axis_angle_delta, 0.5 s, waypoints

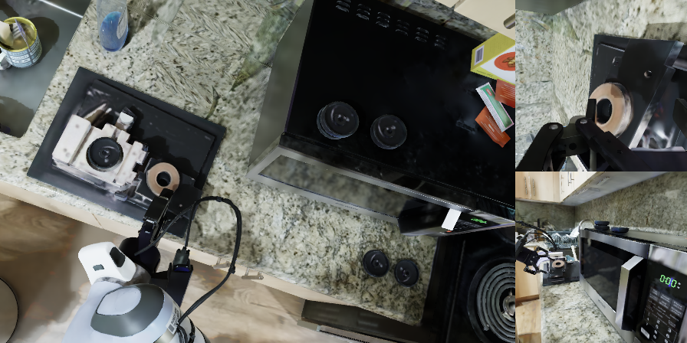R 589 157 83, 77 -38 -51, -51 10 -85, 73. Camera 452 208 1006, 21 -25 -95, -5 -97 24

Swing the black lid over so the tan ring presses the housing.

position: -0.2 0.1 -0.5; rotation: -0.04 0.88 0.48 0.7; gripper: 7.3
